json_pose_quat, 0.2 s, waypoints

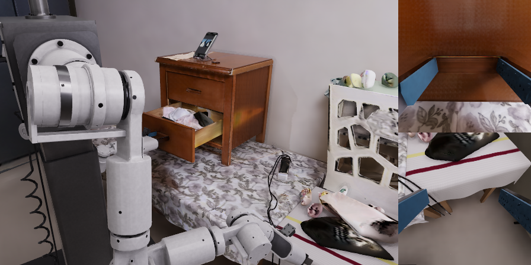R 509 -431 93, 73 -2 -69, 0 -100 2, 94. L 455 347 187, 94 31 -14, 31 -95 0, 79. Base. Head 23 46. Camera -101 -846 778, 50 77 -40, 84 -54 0
{"right": {"position": [0.509, -0.431, 0.093], "rotation": [0.010, 0.919, 0.003, 0.395], "gripper": 0.094}, "left": {"position": [0.455, 0.347, 0.187], "rotation": [0.104, -0.747, -0.118, -0.646], "gripper": 0.079}, "base": [0.000, 0.000, 0.000], "head": [0.399, 0.798]}

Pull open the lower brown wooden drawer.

{"left": {"position": [0.453, 0.347, 0.187], "rotation": [0.104, -0.746, -0.119, -0.647], "gripper": 0.094}}
